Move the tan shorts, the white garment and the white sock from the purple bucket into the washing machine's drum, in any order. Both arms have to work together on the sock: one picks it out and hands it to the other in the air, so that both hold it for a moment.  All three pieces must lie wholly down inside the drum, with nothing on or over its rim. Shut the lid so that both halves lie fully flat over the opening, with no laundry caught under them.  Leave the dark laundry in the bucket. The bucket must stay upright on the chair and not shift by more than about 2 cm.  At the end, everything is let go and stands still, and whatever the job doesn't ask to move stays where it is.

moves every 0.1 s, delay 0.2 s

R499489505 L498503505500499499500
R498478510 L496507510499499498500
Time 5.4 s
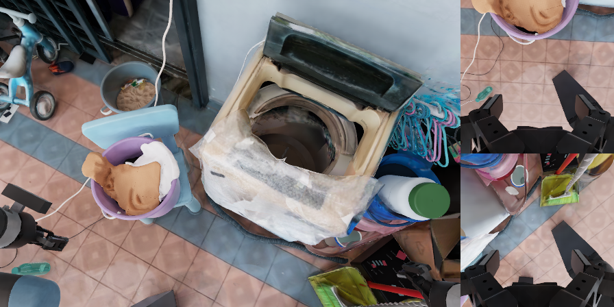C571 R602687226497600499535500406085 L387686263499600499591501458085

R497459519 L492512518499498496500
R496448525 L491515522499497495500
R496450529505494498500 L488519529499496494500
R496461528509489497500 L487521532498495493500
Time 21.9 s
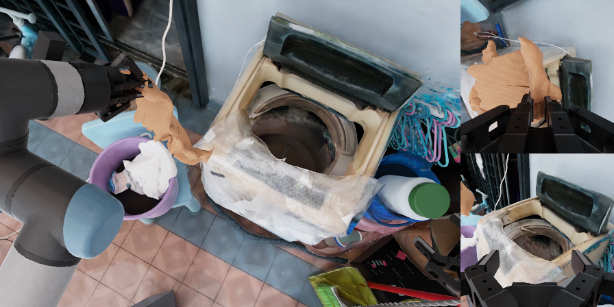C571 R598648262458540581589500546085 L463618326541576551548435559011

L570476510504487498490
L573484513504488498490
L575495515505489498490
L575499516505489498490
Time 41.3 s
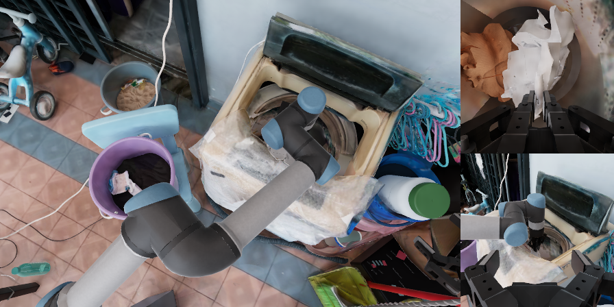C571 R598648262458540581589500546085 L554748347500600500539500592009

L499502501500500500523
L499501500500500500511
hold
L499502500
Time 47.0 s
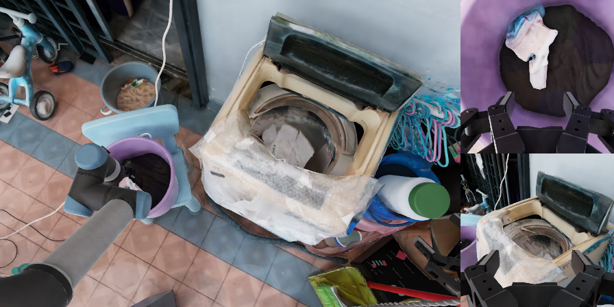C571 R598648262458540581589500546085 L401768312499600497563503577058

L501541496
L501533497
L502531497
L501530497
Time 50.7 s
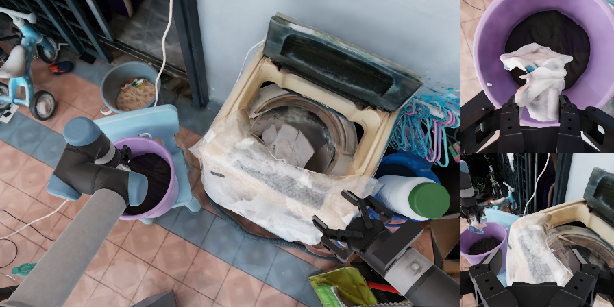C571 R545658276445545571579499561079 L408731316501600493568504573036

R446513513498494499495 L523451493503531487490
R446512514498494499493 L525451491503531487490
R446511514498495499500 L526451490503531487490
R446511514499495499500 L527452490504531486490
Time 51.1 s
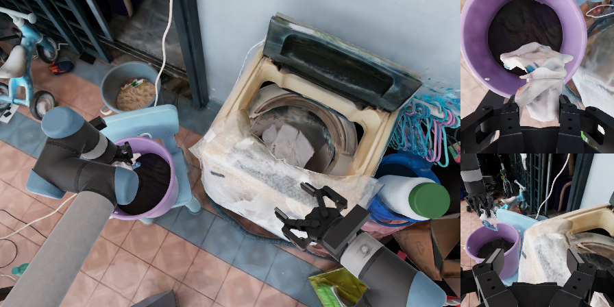C571 R526662281440546566574499567074 L417714314515599493590489541036

R446511513499495499500 L527452490503531486490
R446511514499495499500 L527452489503531486490
R446510514499495499500 L527452489503531487490
R446510514499494499500 L527452488504531487490
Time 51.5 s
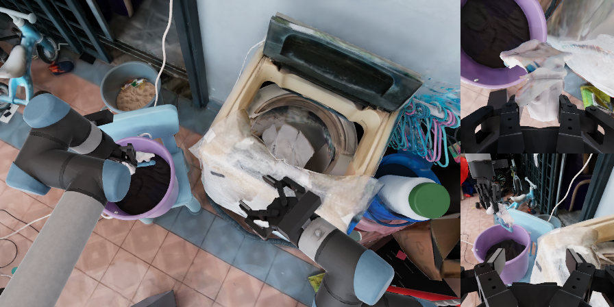C571 R506666286437548561569500572072 L426698310528595487596472504036

R446510514499494499500 L527452488504531487490
R451510513499495500494 L526453488503530487490
R455509512499496500494 L524455489503529487490
R465507509499497500494 L519464492502523490490
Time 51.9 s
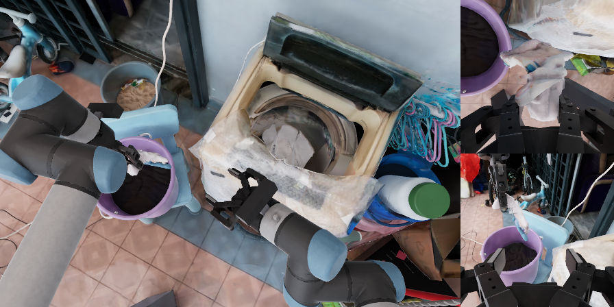C571 R487670291433549556564500577072 L436682306537590477584458467036

R471505508499497499500 L515472493502518492490
R485503505 L509486497501509496490
R494501503 L504493498501504498490
hold
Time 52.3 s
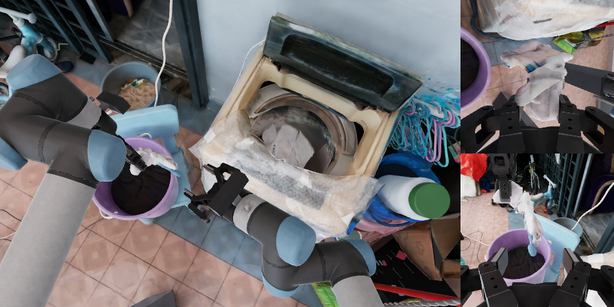C571 R476672294431550553561500579066 L442672303540587469569450447036

hold
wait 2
R493506506
R485511512
R475518519
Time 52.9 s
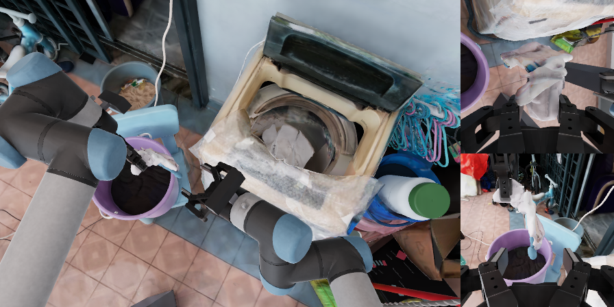C571 R476672294431550553561500579066 L442672303540587470569450447036

R471520521
R468523523
R468523523
R473520520
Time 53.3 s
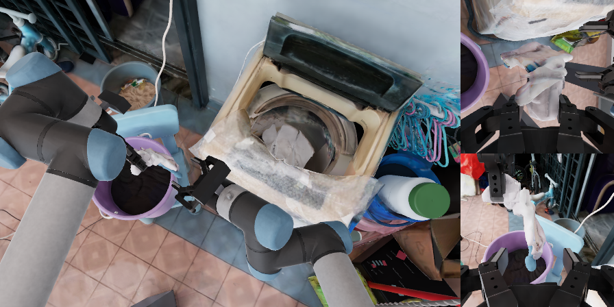C571 R466679302431550553561500579066 L442671303540587470569450447036

R477517517501500500500
R487509509501500500460
R494504504501500500460
R499500500500500500460
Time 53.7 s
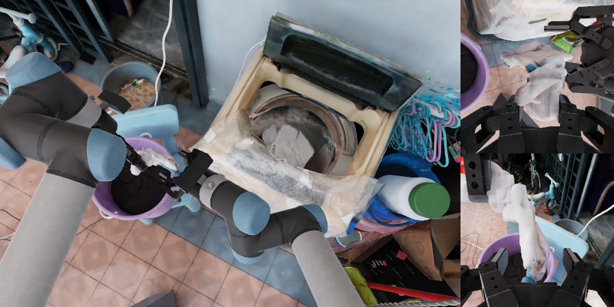C571 R458686308431550553561500579066 L442671303540587470569450447036

R500500500500500500460
R500500500500500500465
R500501500500500500474
R499500500500500500479
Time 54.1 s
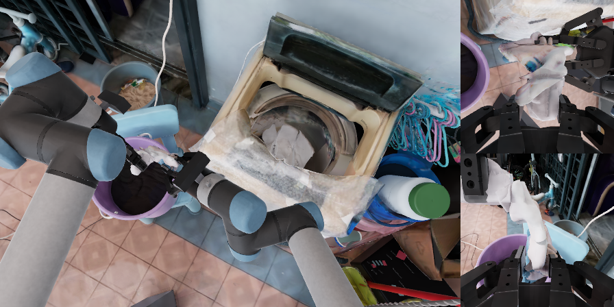C571 R458686308431550553561500579021 L442671303540587470569450447036

R500500500500500500479
R500500500500500500480
hold
hold
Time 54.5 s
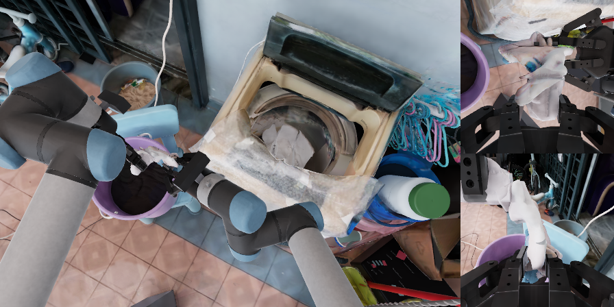C571 R457686308431550553561500579020 L442671303540587470569450447036

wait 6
L500501500500500500526
L500501500500500500526
L500500500500500500526
L500500500500500500518
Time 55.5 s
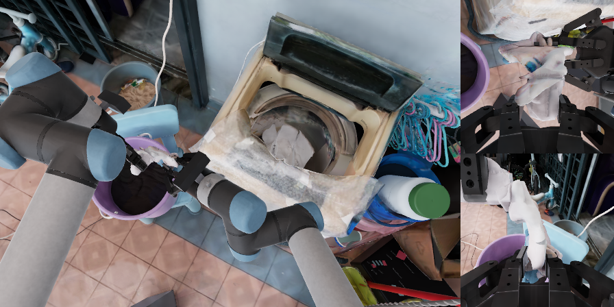C571 R457686308431550553561500579020 L442671303540587470569450447044

L500500500500500500506
hold
hold
hold
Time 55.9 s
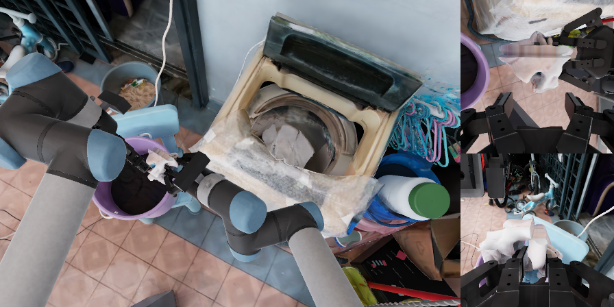C571 R457686308431549553561500579019 L442671303540587470569450447062

hold
hold
hold
hold
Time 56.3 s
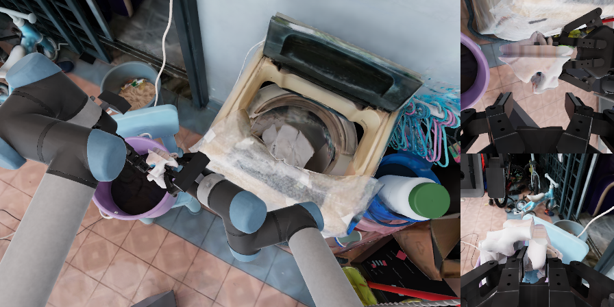C571 R457686308431549553561500579020 L442671303540587470569450447062

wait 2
L496490504
L492481507
L482468512
L475463514
R508493498 L460462515500500500510
R517486497 L451468513500500500510
